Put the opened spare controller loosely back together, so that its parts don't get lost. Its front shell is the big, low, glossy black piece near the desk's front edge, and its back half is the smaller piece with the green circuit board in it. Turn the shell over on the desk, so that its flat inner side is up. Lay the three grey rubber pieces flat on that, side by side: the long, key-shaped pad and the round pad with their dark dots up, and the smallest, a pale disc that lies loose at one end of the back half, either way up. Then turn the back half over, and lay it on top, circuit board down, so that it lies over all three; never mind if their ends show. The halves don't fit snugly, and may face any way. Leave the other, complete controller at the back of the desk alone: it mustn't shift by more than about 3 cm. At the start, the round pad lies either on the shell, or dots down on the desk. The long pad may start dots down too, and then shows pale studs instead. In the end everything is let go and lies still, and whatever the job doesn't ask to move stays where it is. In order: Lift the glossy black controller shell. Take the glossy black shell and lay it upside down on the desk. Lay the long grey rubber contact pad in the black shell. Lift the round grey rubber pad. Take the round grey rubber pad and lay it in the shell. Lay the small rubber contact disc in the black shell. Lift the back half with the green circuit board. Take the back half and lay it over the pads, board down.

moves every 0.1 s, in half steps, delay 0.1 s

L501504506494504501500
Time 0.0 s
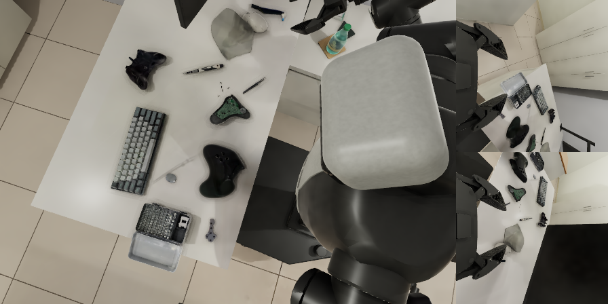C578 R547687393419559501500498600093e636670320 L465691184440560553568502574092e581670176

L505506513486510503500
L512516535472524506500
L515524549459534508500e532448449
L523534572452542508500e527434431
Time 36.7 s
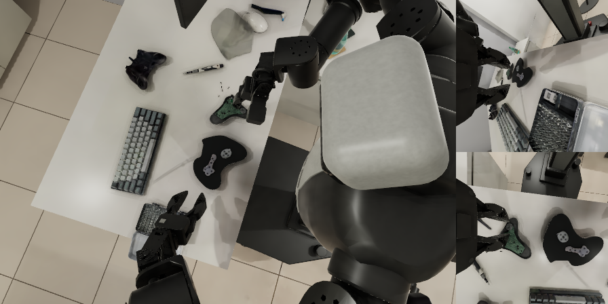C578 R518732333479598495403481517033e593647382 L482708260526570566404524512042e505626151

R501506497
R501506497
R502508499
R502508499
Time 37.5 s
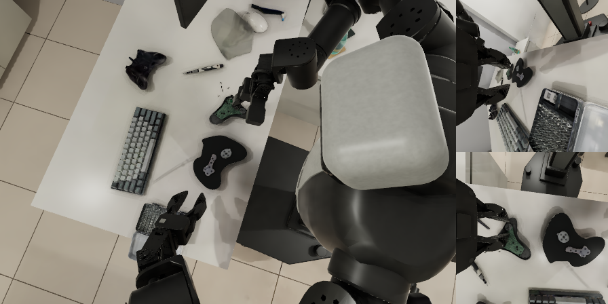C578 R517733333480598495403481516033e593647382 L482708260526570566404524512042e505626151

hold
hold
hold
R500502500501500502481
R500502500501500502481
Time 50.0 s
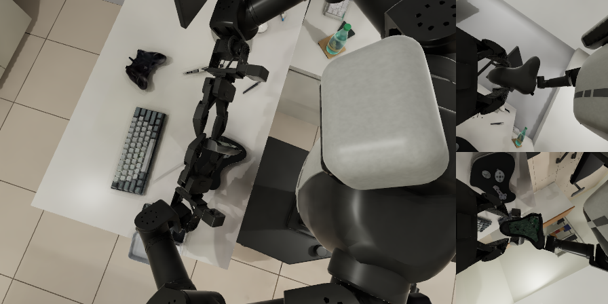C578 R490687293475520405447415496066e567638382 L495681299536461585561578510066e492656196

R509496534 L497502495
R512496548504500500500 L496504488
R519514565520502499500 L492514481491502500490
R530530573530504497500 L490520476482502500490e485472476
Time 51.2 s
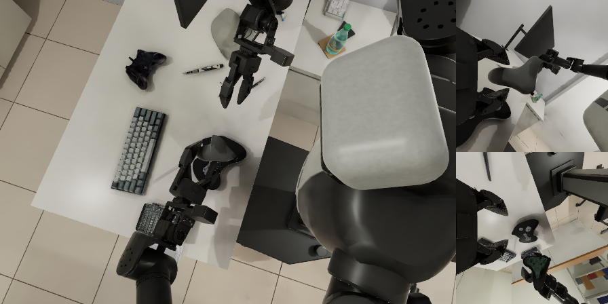C578 R508708326474570434439435455068e591625390 L492698293535530589565561454066e487630174

L510542488447492499490e512464467
L507538492448490501490
L508536494449488502490
L509540491449486502490
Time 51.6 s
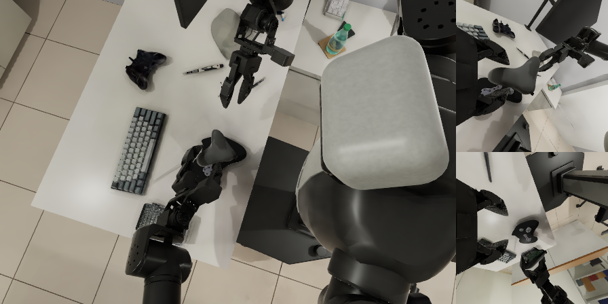C578 R508707326474571434439435454068e591624390 L491709290527563573570539440066e486622172

L513542491449486502490
L512540493448486505490
L510536497449484507490
L508532498451482510490e464510607
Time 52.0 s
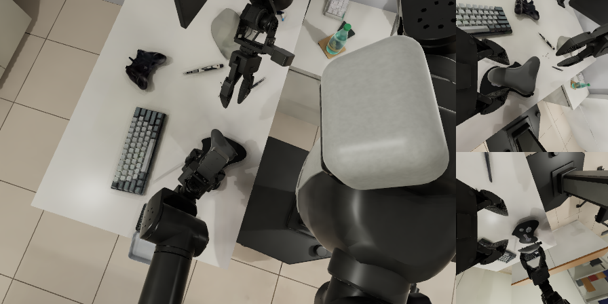C578 R508707326474571434439435454068e591624390 L492719287517588545579516440066e480619186

L506530499452482512490e474526621
L511526503454482511490
L504524507459482513490
L502522508464484513490
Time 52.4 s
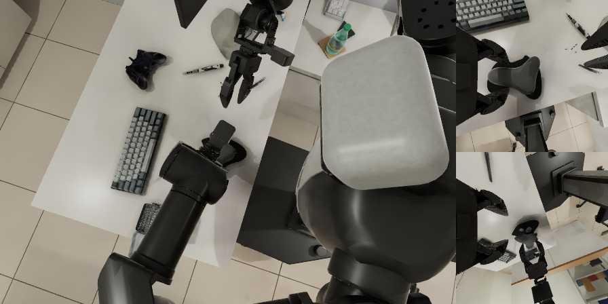C578 R508707326474571434439435454068e591624390 L491726284503599514586504450066e476623208

L506524506477490508490
L506522508488494504490
L503518496494496501490
L502512499e498480513
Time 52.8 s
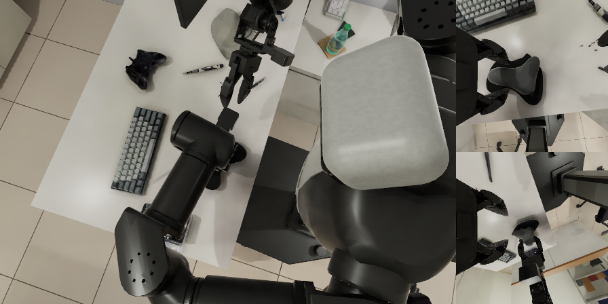C578 R508707326474571434439435454068e591624390 L492730285499600502589502454066e477627222

L499506498e496476509
L491502496
L496502497
hold
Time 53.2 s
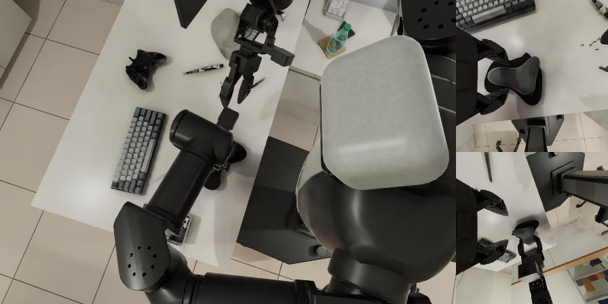C578 R508707326474571434439435454068e591624390 L492731285499600502589502454066e477625223

L498502496
L498502496
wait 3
L498502496
L497504495
L495504496
Le497480504
L499504498e497478506
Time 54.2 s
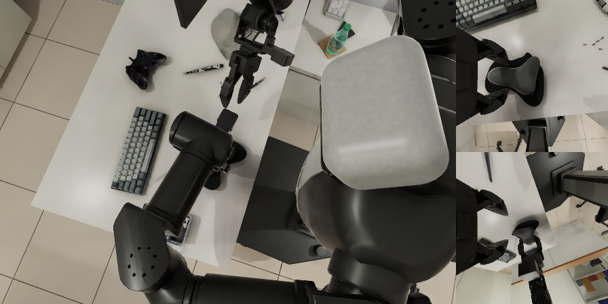C578 R508707326474571434439435454068e591624390 L492731284499600502589501454066e477625223

L496506497
L499506498
L503506501
L503508501
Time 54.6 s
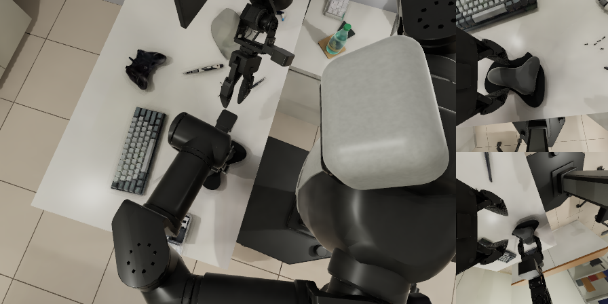C578 R508707326474571434439435454068e591624390 L491732284499600502589502454066e477623224

L503508501
L503508501
L501508502e501492506
L500500500
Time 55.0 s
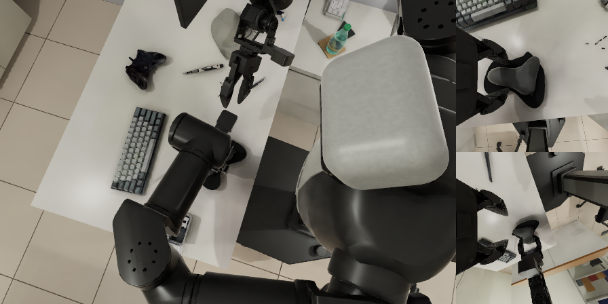C578 R508707326474571434439435454068e591624390 L491733284499600502589502454066e477623224

L500500500
L504502500
hold
hold
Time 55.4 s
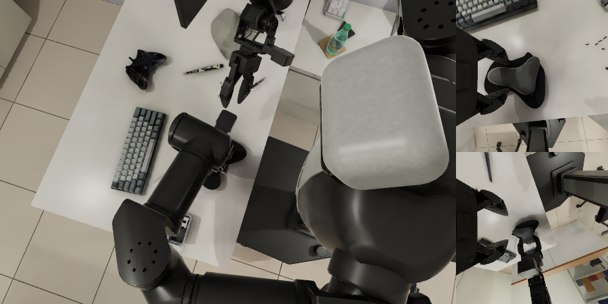C578 R508707326474571434439435454068e591624390 L490733284498600502589502454066e477623224

L503500501500500500520
L503498501500500500520
L503498501500500500517
L502498499500500500509
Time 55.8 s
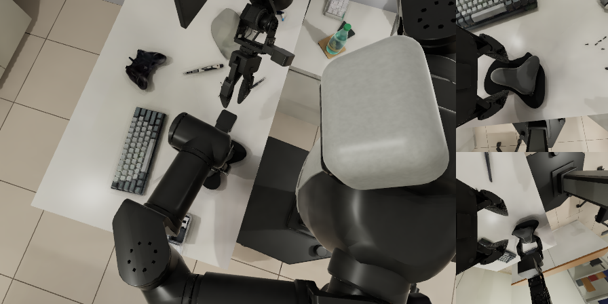C578 R508707326474571434439435454068e591624390 L491733284498600502589502454083e477623224

L502492499
L500486500e497478504
L497466499e496466500
L494450497
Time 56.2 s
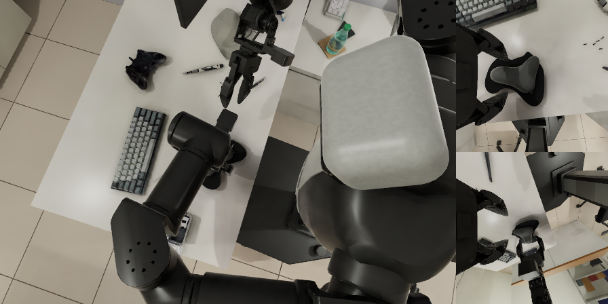C578 R508707326474571434439435454068e591624390 L492730284499600502589501454085e476619223

L488440482
L479434466
L471434441
L468436427
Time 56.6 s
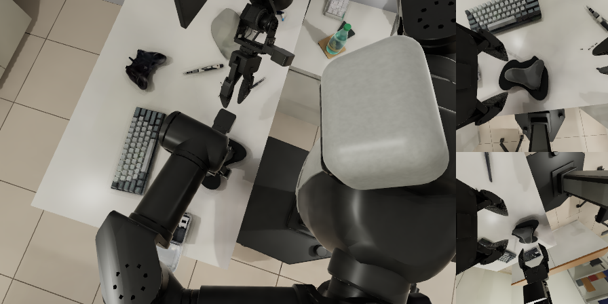C578 R508707326474571434439435454068e591624390 L489717277499600502589501454085e475611216

L471454441
L481472460e503456460
L491488480e502470483
L494494489
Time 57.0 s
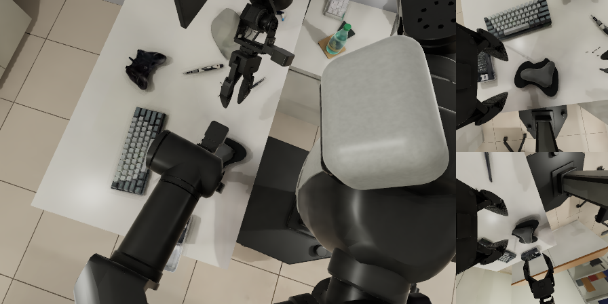C578 R508707326474571434439435454068e591624390 L485710268498600502589502454085e475604206

hold
hold
hold
hold
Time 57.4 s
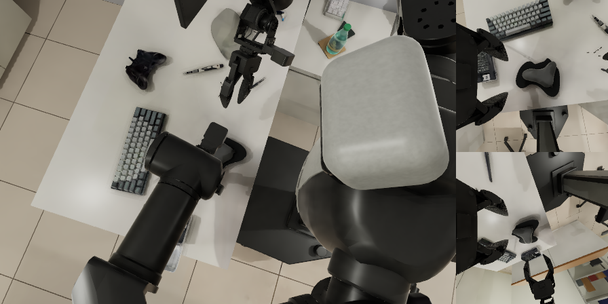C578 R508707326474571434439435454068e591624390 L485710268498600502589502454085e475602206

hold
hold
hold
hold
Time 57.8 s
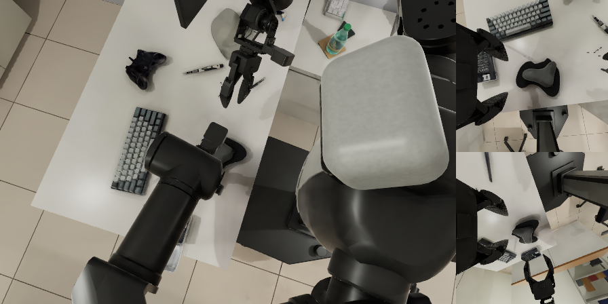C578 R508707326474571434439435454068e591624390 L485710268499600502589502454085e475602206

hold
hold
hold
hold
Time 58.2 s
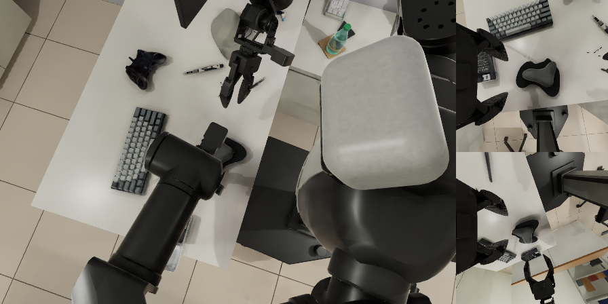C578 R508707326474571434439435454068e591624390 L485710268499600502589502454085e475602206

done
